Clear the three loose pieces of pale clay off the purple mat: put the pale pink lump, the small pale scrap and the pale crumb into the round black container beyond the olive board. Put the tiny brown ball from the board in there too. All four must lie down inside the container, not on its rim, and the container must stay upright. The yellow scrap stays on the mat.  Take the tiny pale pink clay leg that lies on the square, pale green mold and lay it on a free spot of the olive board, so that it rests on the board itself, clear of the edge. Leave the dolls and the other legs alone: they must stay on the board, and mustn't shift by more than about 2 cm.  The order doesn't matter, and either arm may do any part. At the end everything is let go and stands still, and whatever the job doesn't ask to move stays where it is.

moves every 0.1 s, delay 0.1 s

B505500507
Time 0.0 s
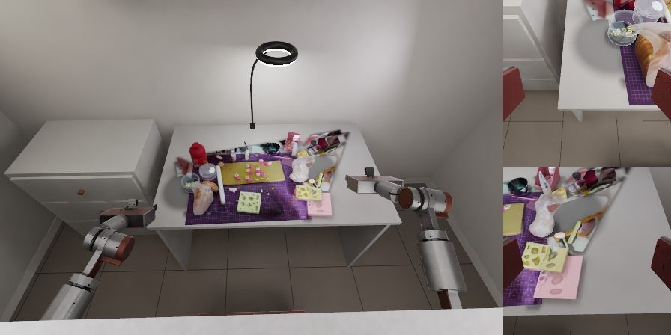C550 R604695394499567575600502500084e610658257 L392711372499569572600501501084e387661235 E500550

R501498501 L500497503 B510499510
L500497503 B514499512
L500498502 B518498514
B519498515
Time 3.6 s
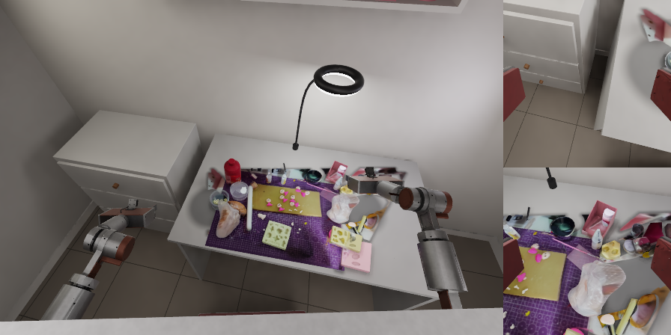C550 R606688400498567575600502501084e613652263 L394705375498569572600501502084e392654238 E500550

B520499516
B520499516
B519499516
B519499516
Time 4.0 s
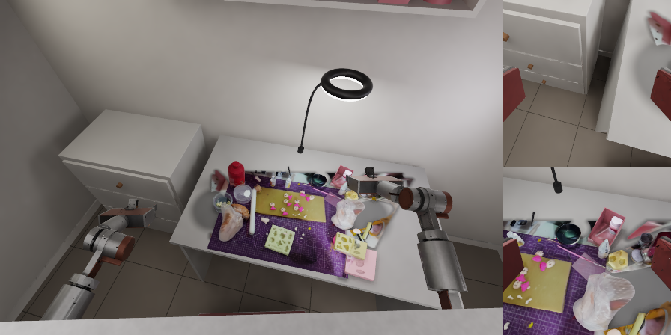C550 R603691395498567575600502501084e610654258 L391707371498569572600501502084e389657234 E500550

B519499516
B520499515
B520499515
B520499515
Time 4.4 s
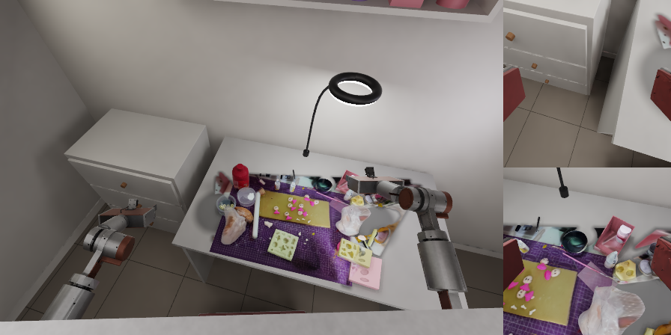C550 R606689397498567575600502501084e613653260 L394706373498569572600501502084e392655236 E500550

B520499516
B520499516
B520499516
B520499516
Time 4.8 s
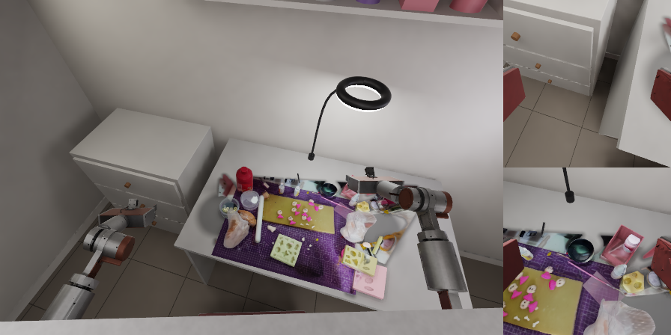C551 R604691393498567575600502501084e612654256 L392707369498569572600501502084e390657232 E500550

B520499515
B520499515
B520499515
B520499515
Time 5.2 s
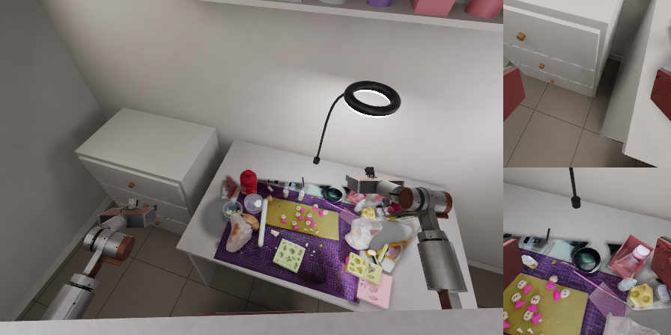C550 R600690398498567575600502502084e609653261 L388706372497569572600501503084e387656234 E500550

B520499516
B520499516
B520499516
B520499516
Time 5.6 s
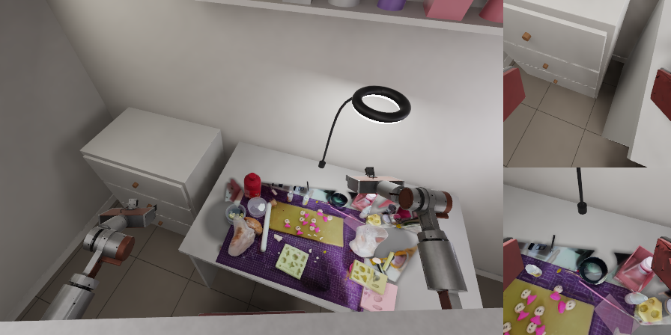C550 R609693396497567575600502502084e619656259 L397709368497569572600501504084e397659231 E500550

B519499516
B519499515
B519499515
B520499515
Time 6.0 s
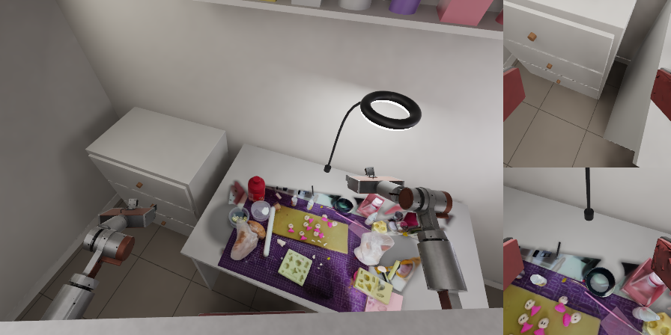C550 R603692397498567575600502501084e611655259 L391708372498569572600501502084e389658235 E500550

B520498515
B520498516
B520498516
B520499516
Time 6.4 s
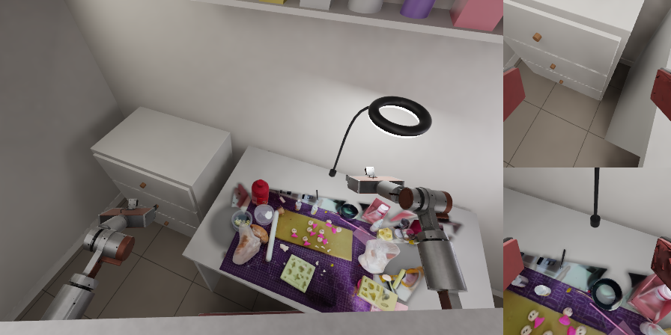C551 R604690396498567575600502501084e612653258 L392706370498569572600501502084e390656233 E500550

B520499515
B520499515
B520499515
B520499516
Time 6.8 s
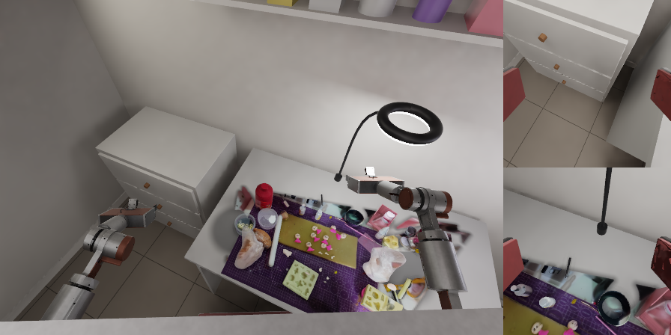C550 R604691396498567575600502502084e613654259 L393707369497569572600501503084e392657232 E500550

B520499516
B520499516
B520499516
B520499515
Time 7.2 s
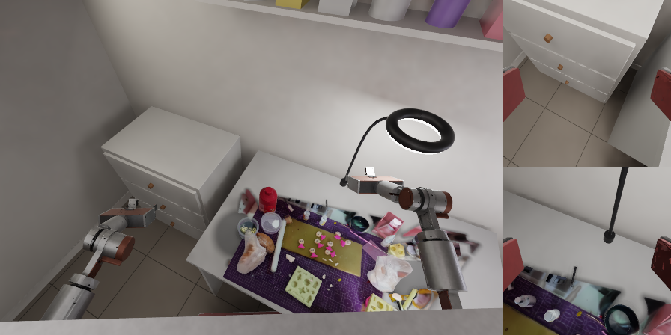C549 R606687397499567575600502500084e612650259 L393703375499569572600501501084e389653238 E500550

B520499515
B520498515
B520498516
B520498516
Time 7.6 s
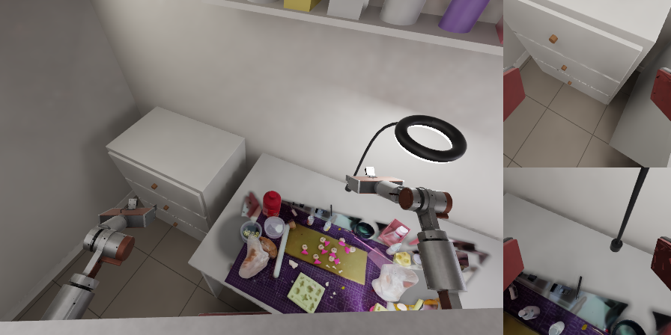C550 R603694395498567575600502501084e610657258 L391710371498569572600501502084e388660234 E500550

B520499516
B520499516
B520499515
B520499515
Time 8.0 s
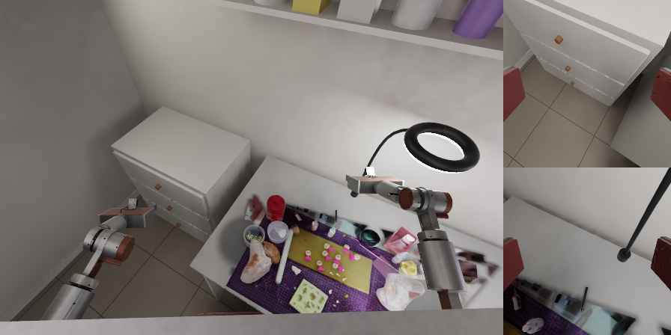C551 R603693396497567575600502502084e612656259 L391709368497569572600501504084e391659231 E500550

B520499515
B515499512
B510499508
B505500504
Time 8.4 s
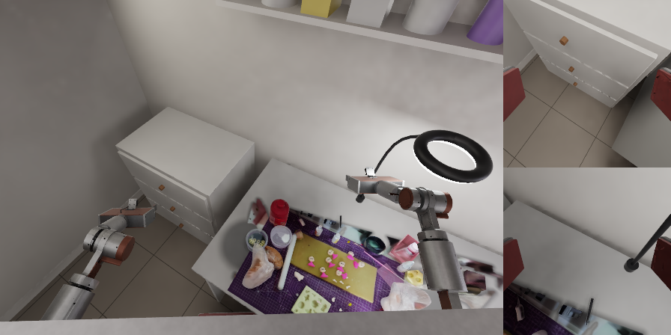C550 R603691394499567575600502500084e609654255 L391707371499569572600501501084e387657234 E500550

hold
hold
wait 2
R495504499499500501500e500500501
R483514496495500505500e499500504
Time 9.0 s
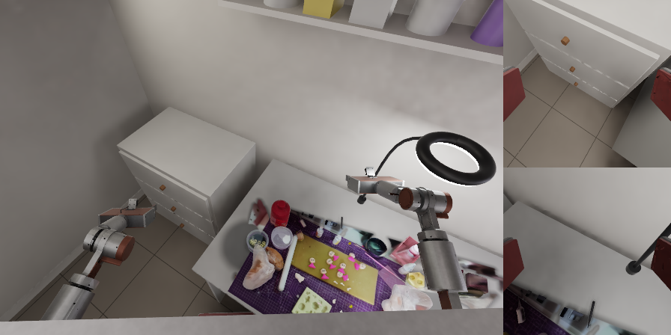C550 R603691393499567574600502499084e609654256 L391707371499569572600501500084e387657234 E500550

R467527492491501509500e497499509
R454537487487502511500e495498513
R446544480482503512500e495497517
R444549472479505512500e494496520
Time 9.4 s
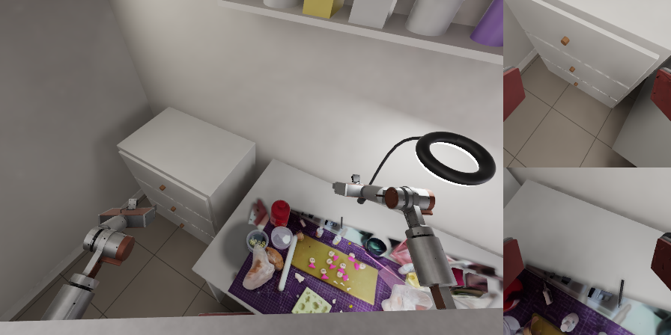C550 R586707386490580560598517493084e607653260 L391707371499569572600501500084e387657234 E500550

R448550465477507510500e494496520
R456549459476509507500e494495521
R466545456476511503500e495494522
R477540455477512500500e496493521
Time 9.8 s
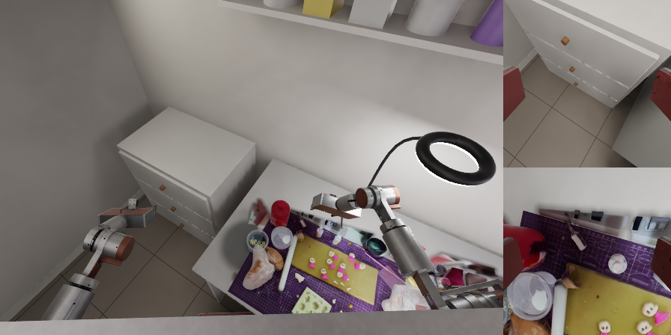C550 R567728369488595530593521471084e605651269 L391707371499569572600501501084e387657234 E500550

R489533457479512497500e496493520
R498526462482511495500e496494517
R503519469486510494500e497494515
R505512478490508494500e498495511
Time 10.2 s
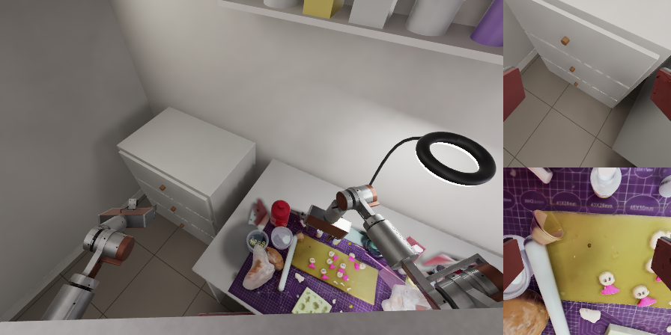C550 R566740352497600505587505451084e604649275 L391707371499569572600501501084e387657234 E500550

R504506488494504496500e499497507
R502502496e500499503
hold
hold
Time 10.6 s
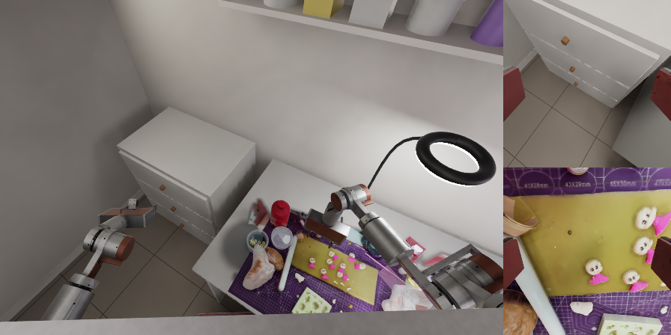C550 R567742349501600500585500448084e603648278 L391707371499569572600501501084e387657234 E500550

hold
hold
R499501500500500500460
R499502500500500500460
R499502500500501500460
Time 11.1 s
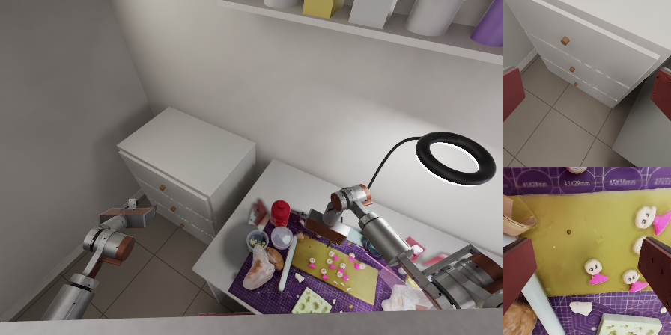C550 R567742349501600500585499448050e603648278 L391707371499569572600501501084e387657234 E500550

R500501500500501500468
R500500500500500500481
R499500501500500500493
R500501500
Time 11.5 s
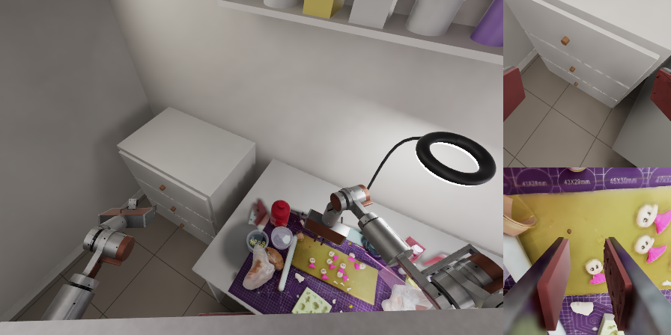C550 R567742349501600499585499447020e603648278 L391707371499569572600501501084e387657234 E500550

hold
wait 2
R494506499500499501500e499499502
R483521497499498502500e494496509
R478535497499498502500e488492518
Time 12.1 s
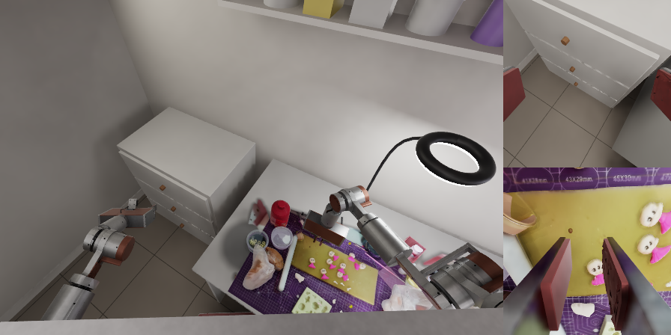C550 R564747348499600499585500448019e601647280 L391707371499569572600501500084e387657234 E500550

R485538501e485490522
R499531507501501498500e486489521
R505519509502502498500e490491516
R502506506e496496507
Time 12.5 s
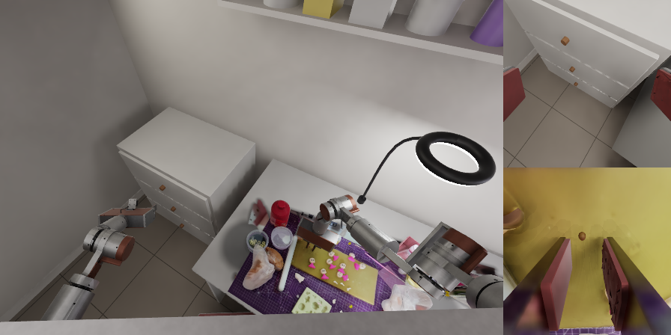C550 R561760349500600500585500448019e597644286 L391707371499569572600501501084e387657234 E500550

R501501502
hold
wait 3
R499501500
R499502501
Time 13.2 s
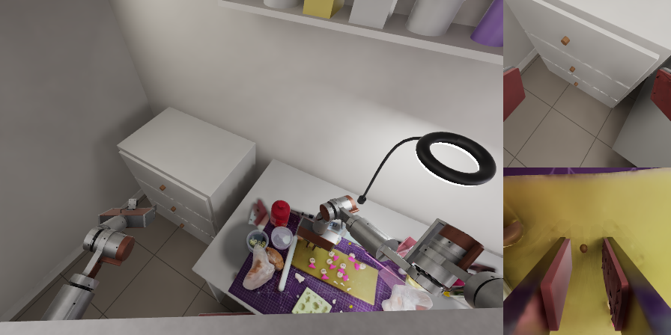C550 R561760350500600500585500447019e596644288 L391707371499569572600501501084e387657234 E500550

R499502501
R499502500
R499502500
R499503500499500499500
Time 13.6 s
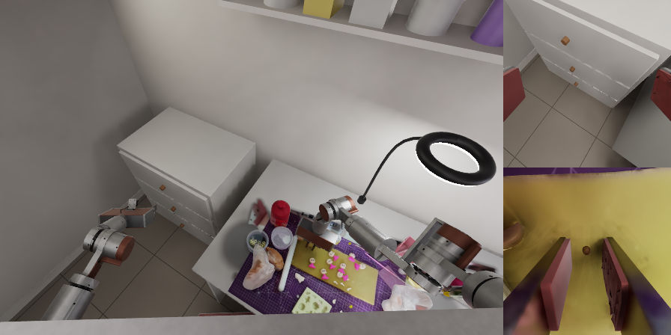C550 R561761350500600500585500447019e595643288 L391707371499569572600501501084e387657234 E500550

R499503501
R498502501
hold
hold
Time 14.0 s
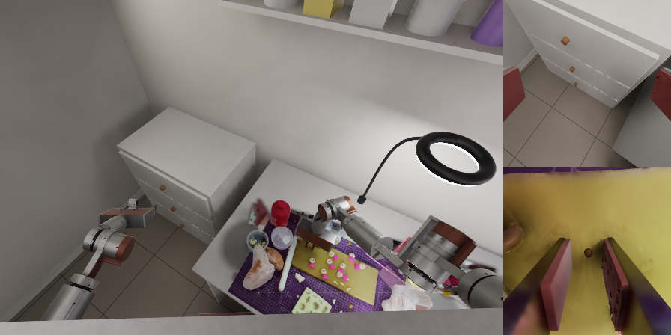C550 R561762350501600499585499447019e593643289 L391707371499569572600501501084e387657234 E500550

R500501500
R500502500
hold
hold
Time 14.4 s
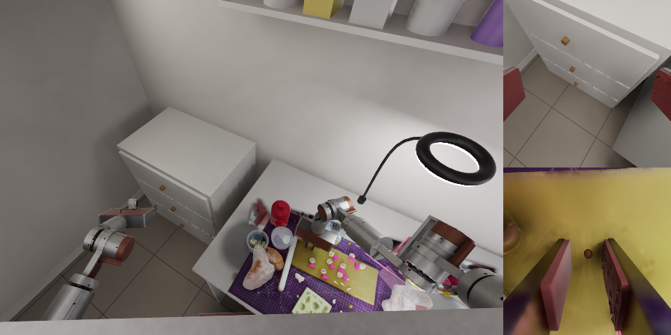C550 R561762350501600499585499447019e592642289 L391707371499569572600501501084e387657234 E500550

R500501500
R500502500
hold
R500500500
hold
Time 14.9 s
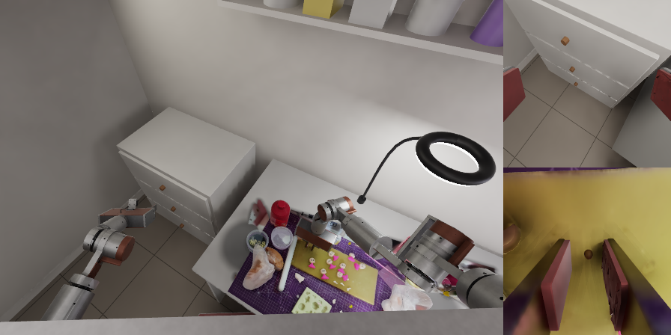C550 R561762350501600499585499447019e592642289 L391707371499569572600501501084e387657234 E500550

hold
hold
hold
R500500500500500500482
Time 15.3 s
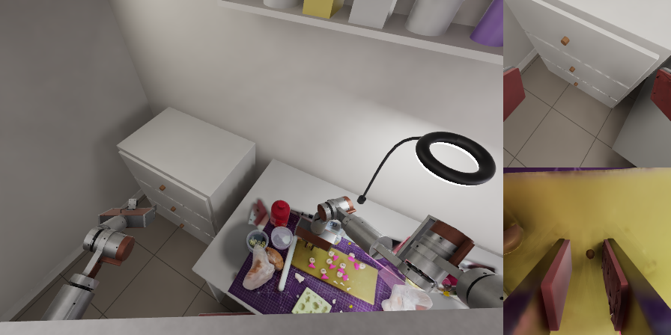C550 R560762351501600500585499447019e592642289 L391707371499569572600501501084e387657234 E500550

R500501500500500500482
R500500500
hold
hold
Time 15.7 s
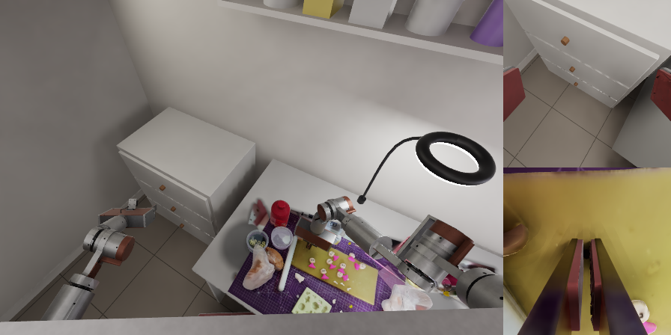C550 R560762351500600500585500447004e593642289 L391707371499569572600501501084e387657234 E500550

R500490500
R500478500
R517467500508500497497
R534460500516500495497
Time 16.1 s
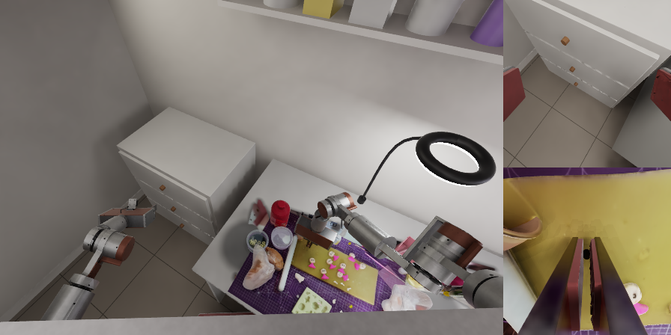C550 R561753352501600505585501447004e602643286 L391707371499569572600501501084e387657234 E500550

R548465496512499496497
R551470496506499498497
R551470497
R551470497
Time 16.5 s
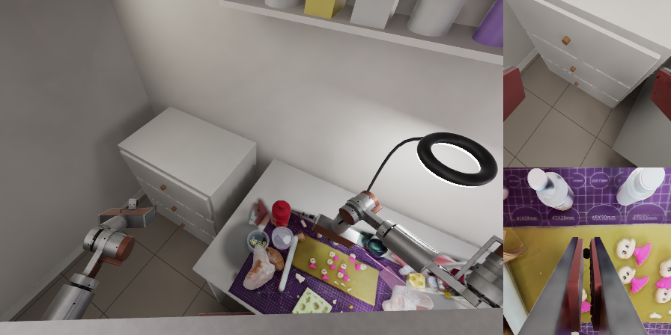C550 R581739350505598517586504448004e625645276 L391707371499569572600501500084e387657234 E500550

R530483499
R509495500
hold
hold
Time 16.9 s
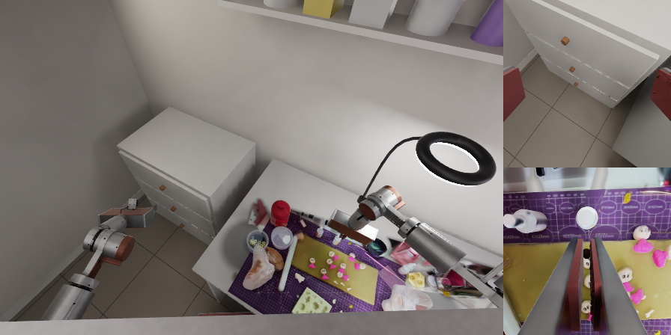C550 R589734350506598517585504448004e634642274 L391707371499569572600501500084e387657234 E500550

hold
R508505500e502500499
R530518500498500501497e508499493
R558531500e515498487
R579536498e521497481
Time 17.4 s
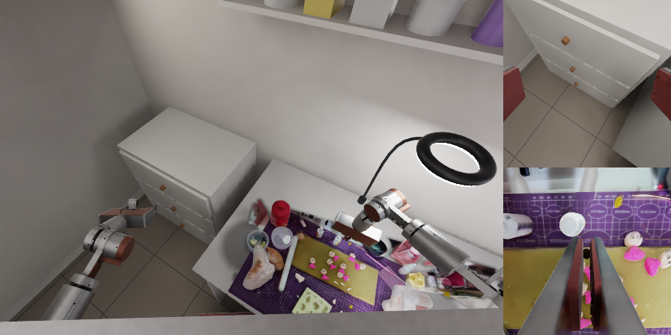C550 R600742351504599515586504449004e637642271 L391707371499569572600501501084e387657234 E500550

R588535493e522496480
R581528491501501499497e520496482
R555516493e513497488
R522506496e506499494
